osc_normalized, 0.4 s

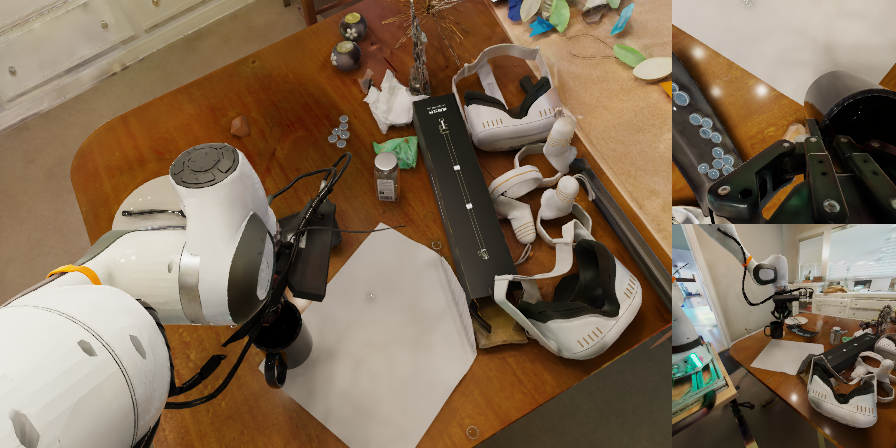R 475 -164 133, -3 0 -100, -91 42 3, 7. Camera 128 -244 866, 52 -5 -85, -32 -94 -13

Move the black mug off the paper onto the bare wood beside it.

[-0.074, 0.571, -0.106, -0.009, -0.009, -0.008, 1.00]
